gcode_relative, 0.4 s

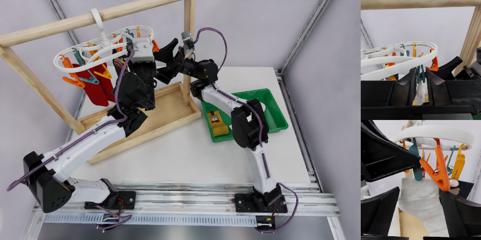R 392 125 391, -9 87 48, 99 12 -2, 81. L 380 139 451, 96 11 26, 12 -99 -2, 18. Camera -121 8 864, 51 2 -86, 2 -100 -1

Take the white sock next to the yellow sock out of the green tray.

T1 G91 G1 X0.9 Y0.8 Z-1.0 A-0.3 B0.4 C0.0 S75.9
T2 G91 G1 X0.0 Y0.0 Z0.0 A0.0 B0.0 C0.0 S11.3
